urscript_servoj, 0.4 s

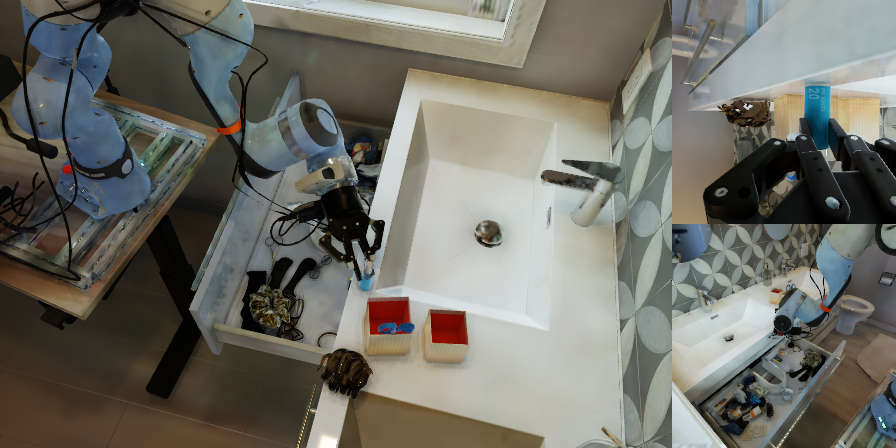R joints 13 21 -4 -126 -106 126 149, 647 -60 43, 62 -69 -38, 75 66 2, 22. Camera 790 -544 930, -22 52 -82, 92 39 0
servoj([0.2231, 0.3692, -0.0671, -2.2066, -1.8499, 2.1977, 2.5978])
rq_move(192)

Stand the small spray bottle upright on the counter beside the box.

servoj([0.2222, 0.3848, -0.0650, -2.2030, -1.8463, 2.2025, 2.6000])
rq_move(134)
